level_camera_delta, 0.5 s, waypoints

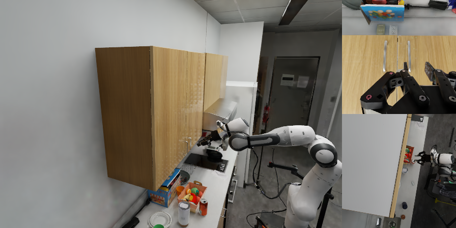R 201 557 1219, -74 57 34, -42 0 -91, 40. Camera 1195, 0 27 96, 100 0 0

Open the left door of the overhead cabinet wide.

R416551541500500500500
